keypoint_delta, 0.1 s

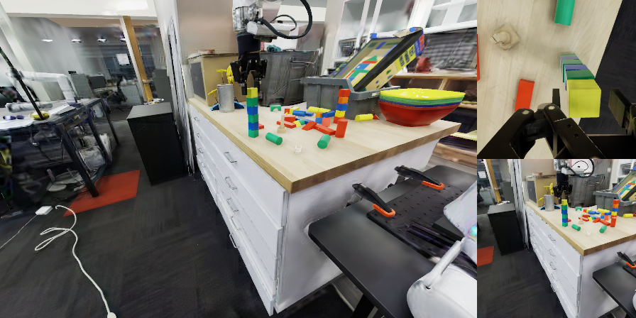R 39 79 645, 2 100 -2, -79 1 -61, 54. Camera 249, -3 47 88, 100 6 0

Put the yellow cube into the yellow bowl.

R504502499468501482524500522
